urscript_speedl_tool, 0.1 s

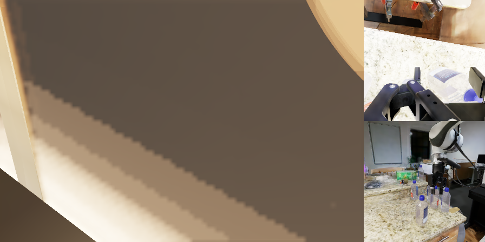R -7 541 964, 7 93 -36, -52 -27 -81, 66. Camera 739, 0 55 83, 100 0 0

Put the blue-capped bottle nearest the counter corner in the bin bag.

speedl(in_tool([0.008, -0.118, -0.090, 0.10, -0.34, -1.08]), a=5)
rq_move(77)
